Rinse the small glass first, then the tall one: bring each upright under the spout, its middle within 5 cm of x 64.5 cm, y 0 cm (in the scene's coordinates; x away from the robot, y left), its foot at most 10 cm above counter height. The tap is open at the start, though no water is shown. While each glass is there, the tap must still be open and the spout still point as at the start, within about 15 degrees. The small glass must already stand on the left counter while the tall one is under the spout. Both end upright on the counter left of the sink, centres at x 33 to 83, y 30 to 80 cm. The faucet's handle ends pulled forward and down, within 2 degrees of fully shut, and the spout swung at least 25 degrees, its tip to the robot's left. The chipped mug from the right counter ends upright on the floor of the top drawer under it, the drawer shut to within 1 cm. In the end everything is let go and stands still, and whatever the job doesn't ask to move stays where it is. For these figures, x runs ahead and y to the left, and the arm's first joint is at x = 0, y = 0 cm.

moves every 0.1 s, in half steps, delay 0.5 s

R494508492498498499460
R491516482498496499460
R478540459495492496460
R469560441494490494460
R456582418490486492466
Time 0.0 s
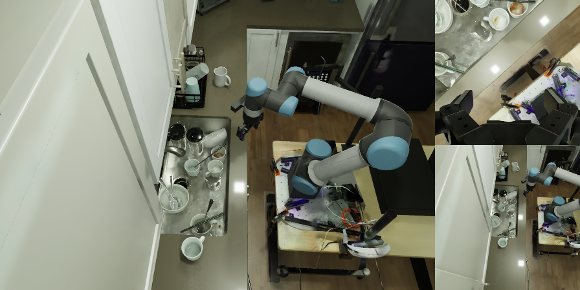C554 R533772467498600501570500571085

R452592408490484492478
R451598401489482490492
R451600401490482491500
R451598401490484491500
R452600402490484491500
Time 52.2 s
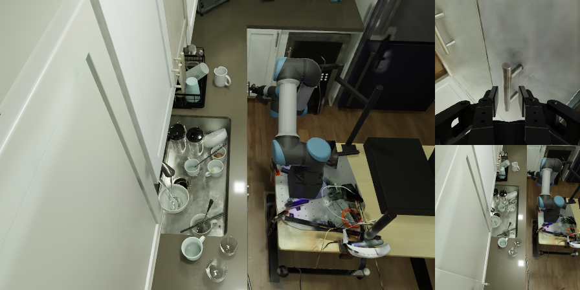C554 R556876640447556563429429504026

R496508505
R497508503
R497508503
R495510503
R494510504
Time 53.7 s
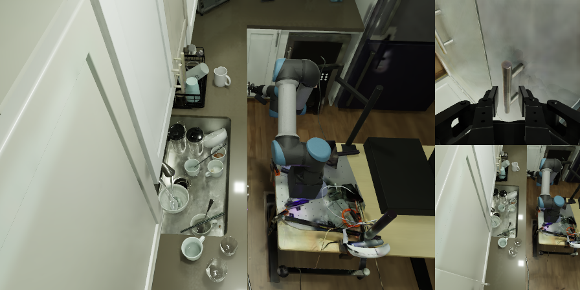C554 R555877642447556563429429504026

R495510503
R494510504
R495510503
R494510504
R495510503
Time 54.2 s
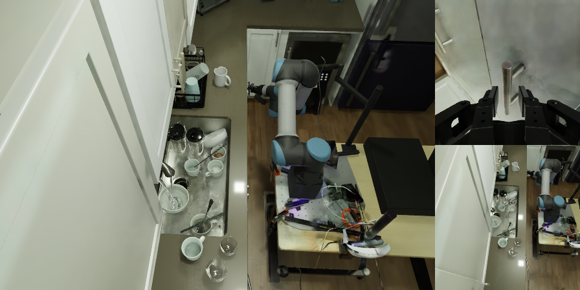C554 R555878643447556563429429504026

R494510504
R495512503
R494510504
R495510503
R494510504
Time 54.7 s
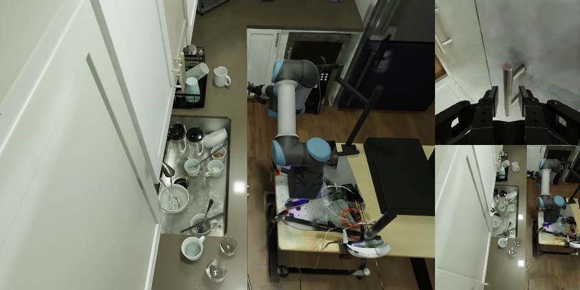C554 R554879644447556563429429504026

R495510503
R494510504
R495510503
R494512504
R496510501
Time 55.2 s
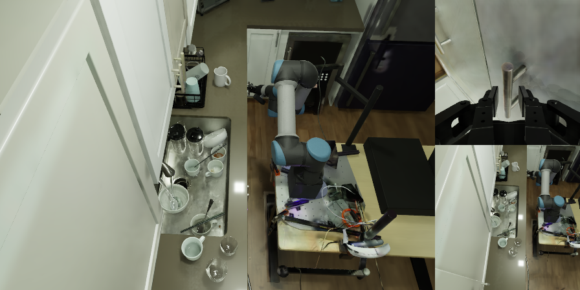C554 R553879645447556563429429504026

R496508501
R496506499
R498506499
R498506499
R498506499
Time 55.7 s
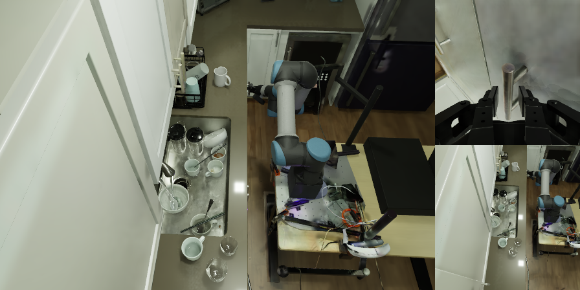C554 R553880645447556563429429504026

hold
hold
hold
hold
R500500500500500500491
R500500500500500500491
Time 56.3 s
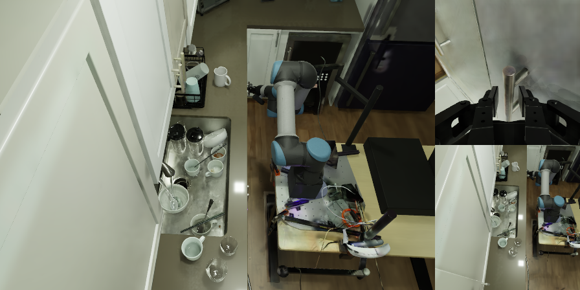C554 R552881645447557563429429504026

R504500501500498500492
R506500500
R513500500
R515498499
R526498498
R534500499
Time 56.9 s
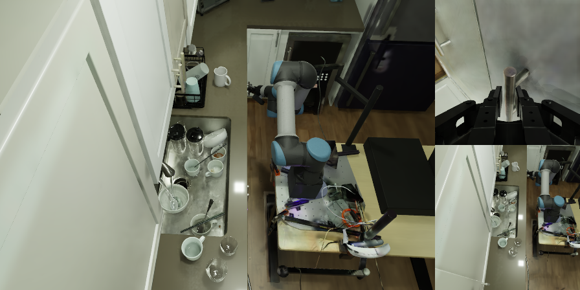C554 R552881645447557563429429504017

R549500497
R560500497
R575498495
R582498495
R587498493
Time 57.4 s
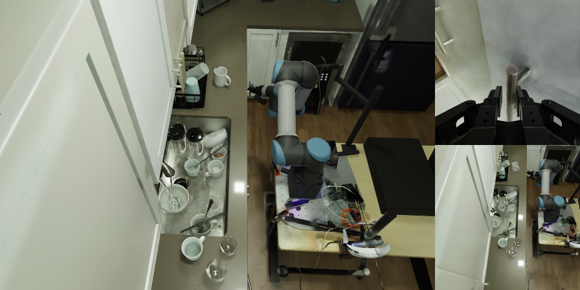C554 R555881645446556563429429503017

R589498494
R584498494
R580498495
R569498495
R563498495
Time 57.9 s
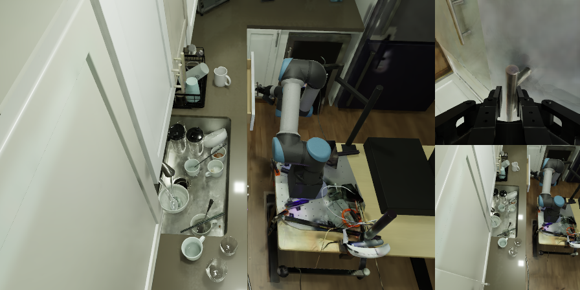C554 R569881645446556563429429503017

R550498495
R541498497
R528498497
R522498497
R513498498
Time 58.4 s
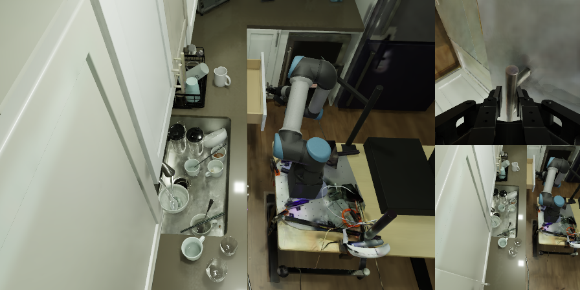C554 R586881644446556563429429503017

R507498498
R503498497
R503496497
R503496499
R504496499
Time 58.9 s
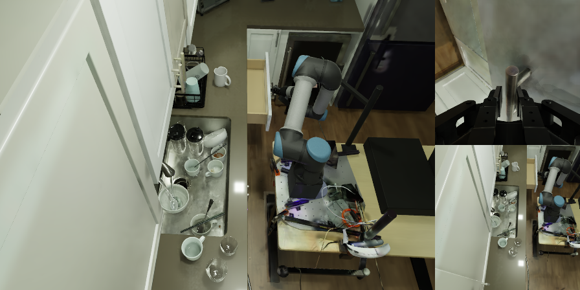C554 R593882643446556563429429503017

R504498499
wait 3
R500498500500500500509
R500498500500500500509
R508490490500502500508
R515484482
R523462455
R525448437
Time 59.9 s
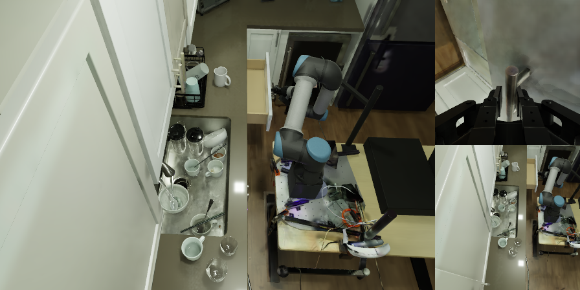C554 R594881643446557563429429503017

R507432408
R488428395
R472422381
R471418379502502501500
R453412387493512496500
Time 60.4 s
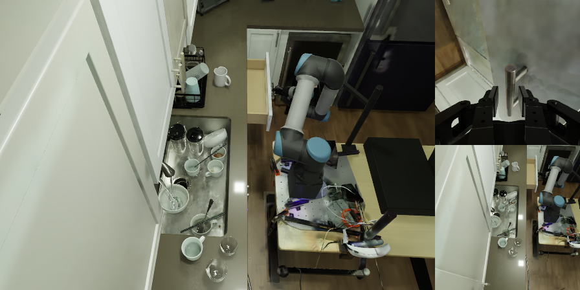C554 R597877638447557563429429504026

R440408400486522491500
R416404428472538484500
R401404448465548480500
R387402465454554479500
R386404469452554480500
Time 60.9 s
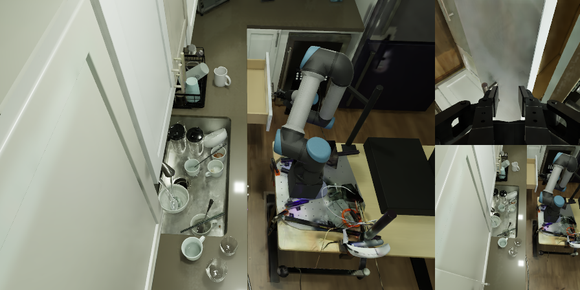C554 R594860613448557563429430505026

R381406484451554484500
R375410496452554486500
R367424519454550493500
R364436535457546496500
R366458561464542501500
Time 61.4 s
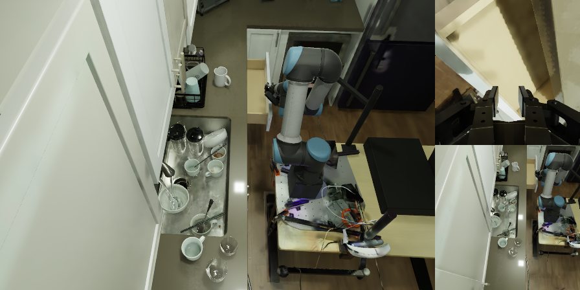C554 R574839598478579557429447547026

R368474574469538504500
R375488585473534506500
R377492584474532508500
R396494573479528506500
R410496561483522507500
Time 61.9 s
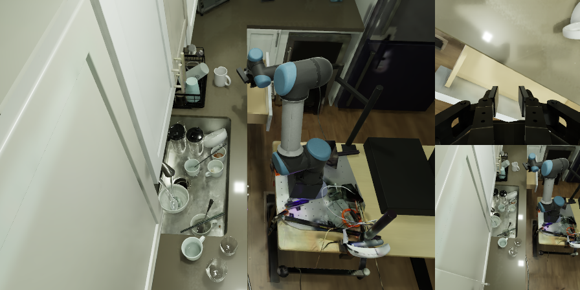C554 R545822600503597526454478586026

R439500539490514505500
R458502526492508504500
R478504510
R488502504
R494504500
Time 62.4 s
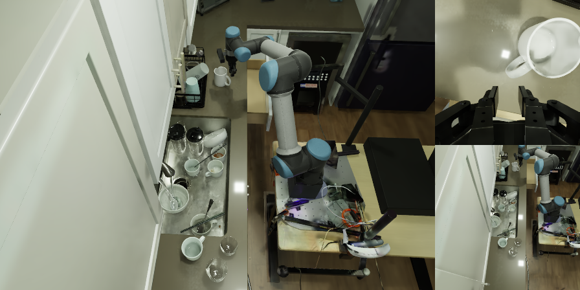C554 R519818618503600505479496598026

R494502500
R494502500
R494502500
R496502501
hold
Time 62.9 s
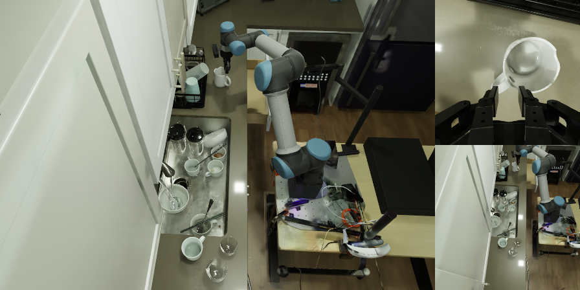C554 R512818622501600500485500599026

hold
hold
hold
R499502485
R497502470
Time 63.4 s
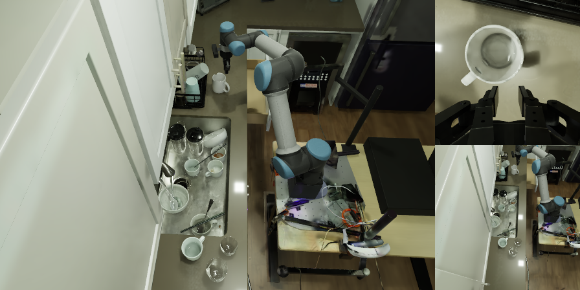C554 R512818622501600500484500599026

R494502441
R492500422499500502500
R494498430
R495498450
R499498478
R500498487
R501496496
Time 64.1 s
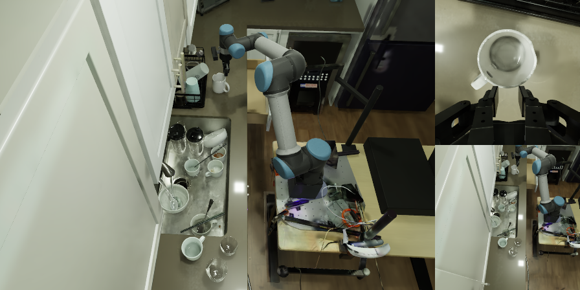C554 R511819616501600500484500599026

R503496499
R503496499
hold
hold
hold
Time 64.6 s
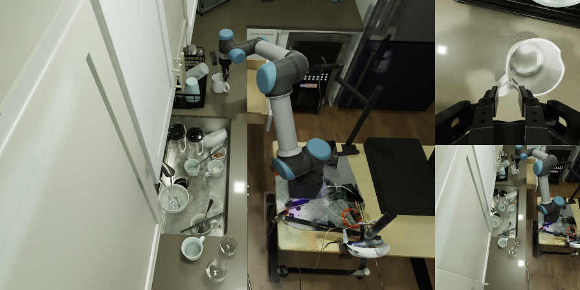C554 R510819608500600500484501599026

hold
R496502499
R491504497
R485508495
R482510496
R480510498
R479510499
R481512500
R483514501
R485518501
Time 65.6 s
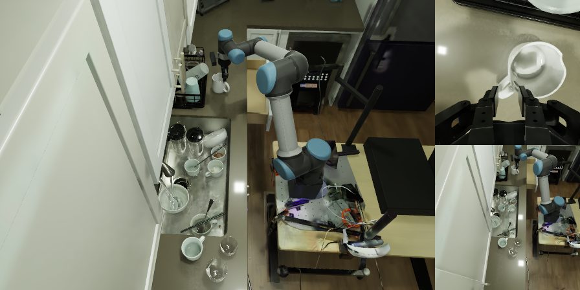C554 R509819607500600500484500599026

R485518501
R489520503
R491522501
R495524503
R496524501
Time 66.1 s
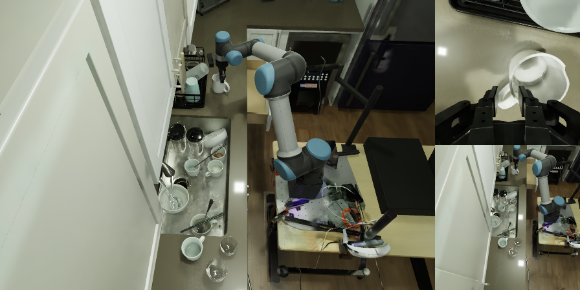C554 R505821606500600499484501599026

R498526499
R498528499
R499528497
R498526499
R499520497
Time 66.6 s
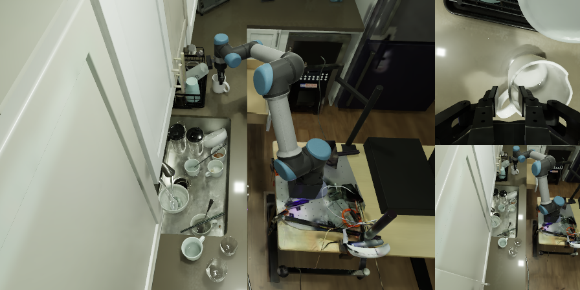C554 R503825606500600500484500599026

R499514497
R501510498
R500508500
R498508499
R500506500
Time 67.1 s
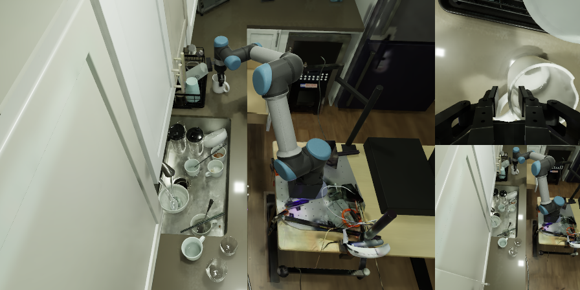C554 R503829606500600500484500599026

hold
hold
hold
R500500500502500501474
R500498500502500501474
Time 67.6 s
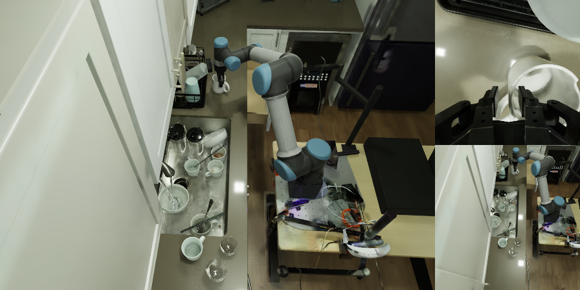C554 R503830606500600500484500599026

R500498500500500500476
R500496500500500500491
R504484501500500500494
R508472501502502501494
R528454497500504500494
R546444496502506501494
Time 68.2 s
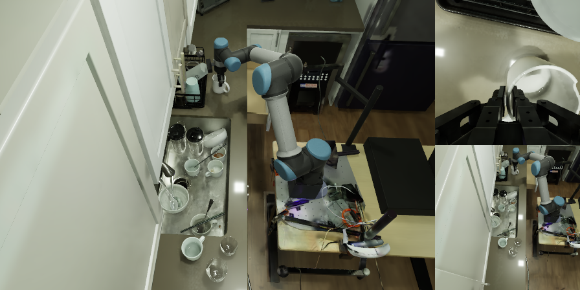C554 R503830606500600500484500599008

R582456489500510500494
R604474484502516501494
R632490478500520500494
R640492477502522501494
R645494474500522500494
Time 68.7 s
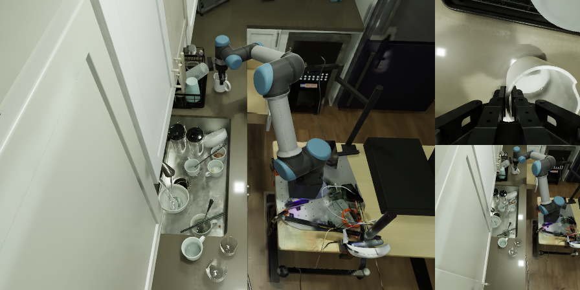C554 R506826605500600500486500599006

R645494474502524501494
R627502479500520500494
R609512481502518501494
R574540487500512500494
R552560490502508501494
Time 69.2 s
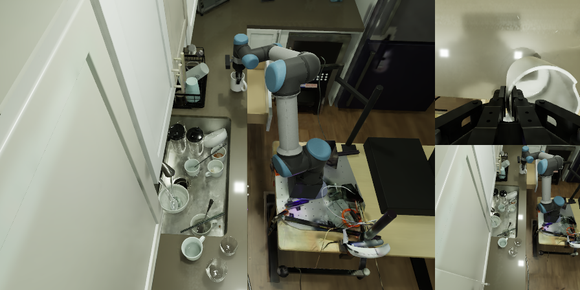C554 R533822601500600500499500600006

R525586496
R511598497
R503608499
R501608498
R501608498
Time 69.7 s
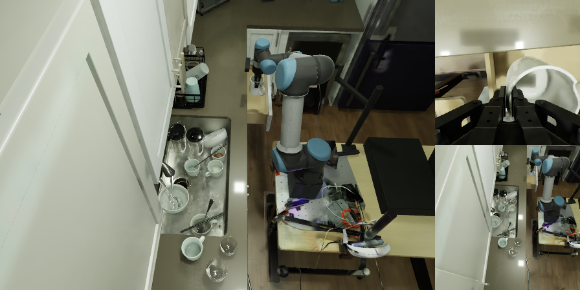C554 R558827597500600500513500599006

R501608498
R501602498
R501594498
R501568496
R501546496
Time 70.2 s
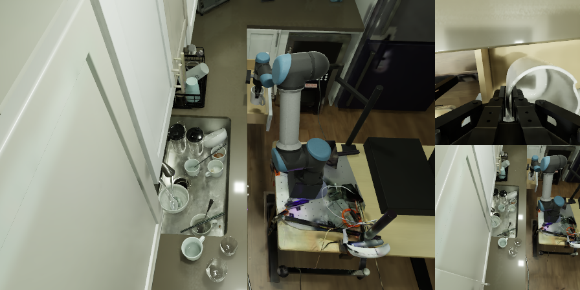C554 R560849596500600501514499599006

R501520496
R501510498
hold
hold
hold
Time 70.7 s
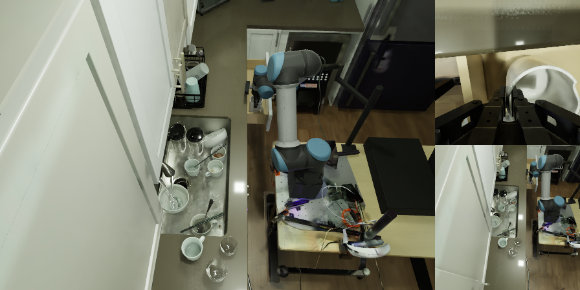C554 R560869596500600501514499599006

R501504498
R501506498
R500508500
R500506500
R500504500
R499502502
R500504500
R500506500
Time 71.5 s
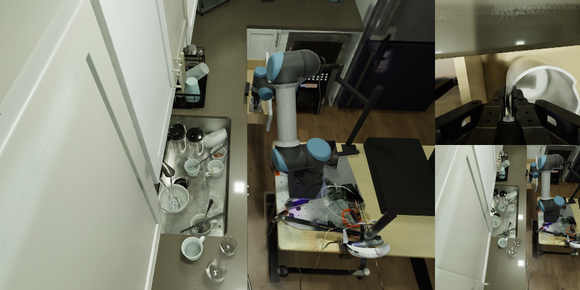C554 R560871596500600500514500599006

R499506502
R499506502
hold
R500500500
hold
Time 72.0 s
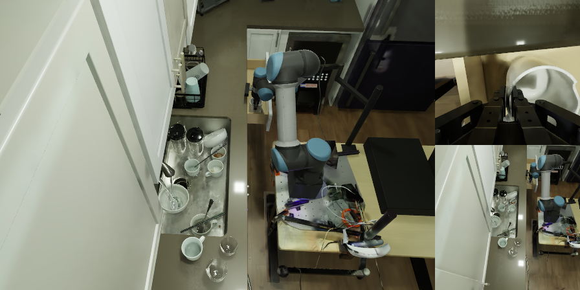C554 R560872596500600500514500599006

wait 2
R500500500500500500520
R500500500500500500520
R500500500500500500520
R500500500500500500509
R500486500
R500474500
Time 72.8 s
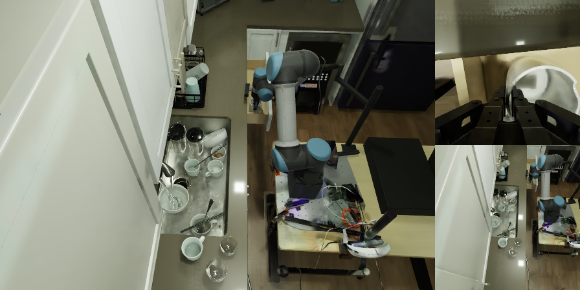C554 R560873596500600500514500599006

R501444498
R501424496502498501500
R506424494513492504500
R513440494522488509500
R523452487539480517500
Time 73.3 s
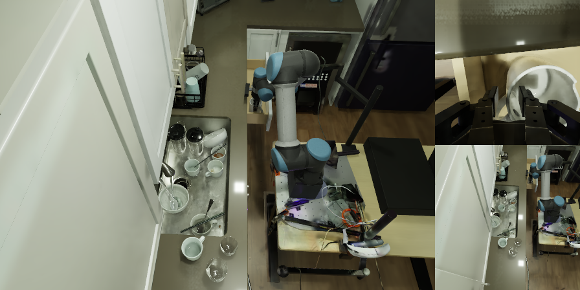C554 R560872596500600500514500599026

R530454485547474524500
R540456480555470531500
R544458481553472537500
R562472485543478542500
R577484492530480544500
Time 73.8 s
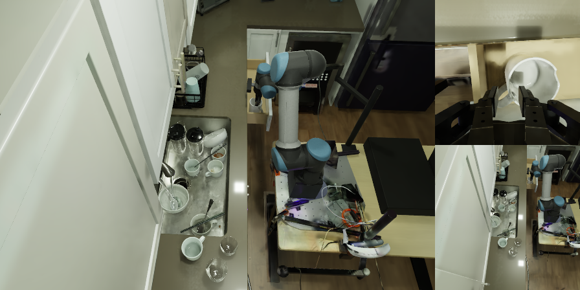C554 R561859595496599510509491599026

R599504499517484546500
R609514500508486545500
R596530502502490539500
R573540503501492530500
R536564506501494517500
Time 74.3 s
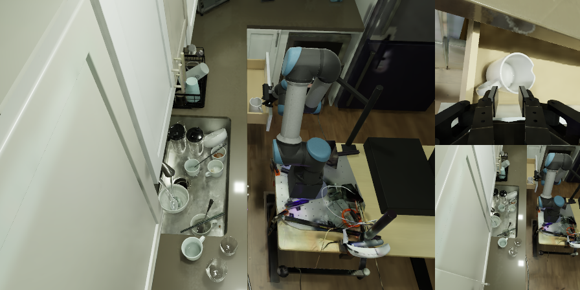C554 R572851591464584542498455589026

R515580507501496511500
R491582508
R482572509
R477546507
R475526504
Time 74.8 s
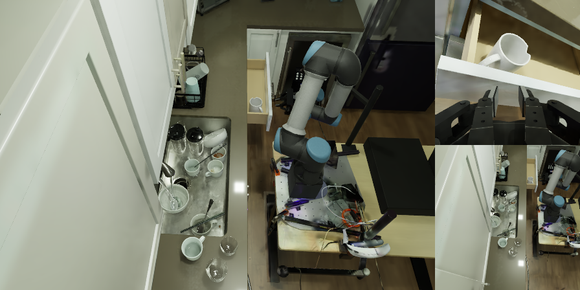C554 R592856592437566541504450586026

R478508501
R480504502
R480500502
R478500503
R472500503
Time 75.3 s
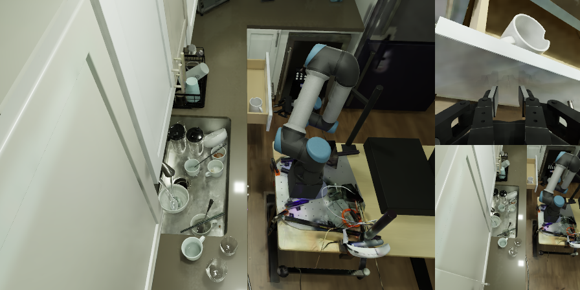C554 R590872593435564541505450587026

R465500503
R453500503
R444500505
R431500505
R425500505
